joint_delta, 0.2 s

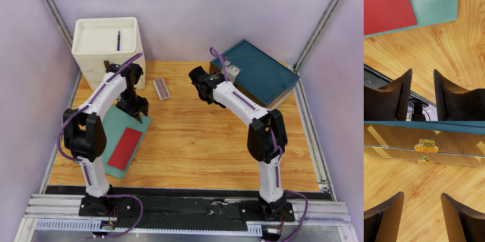R joints 33 119 105 -58 49 66, 438 -145 146, 60 -51 -62, -66 -75 -1, 59. L joints -14 110 98 -78 0 -73, 336 188 129, 0 0 -100, 86 -51 0, 32. Camera -164 1 957, 51 2 -86, 3 -100 -1

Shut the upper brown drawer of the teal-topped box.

done
